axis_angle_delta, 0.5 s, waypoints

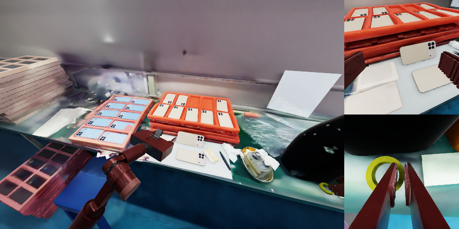R 410 -735 42, 49 -10 -86, -21 -98 0, 8. L 603 34 183, 75 -47 -46, -53 -85 1, 92. Base. Camera 219 0 646, 77 0 -64, 0 -100 0

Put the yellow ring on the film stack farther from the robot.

right position: 0.1 11.0 14.3; rotation: 0.04 -0.40 0.92 11.5; gripper: 0.1
base: 0.0 0.0 0.0
